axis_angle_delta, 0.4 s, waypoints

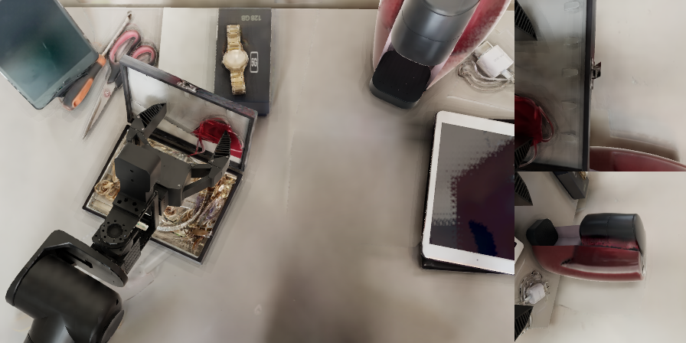R 368 -331 218, 93 27 -27, 28 -96 1, 94. L 503 119 107, 84 -47 -27, -48 -88 0, 94. Camera 173 55 954, 27 -2 -96, -6 -100 0

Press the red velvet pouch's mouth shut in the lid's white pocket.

left position: -0.1 0.7 0.0; rotation: 0.43 0.39 0.81 0.2
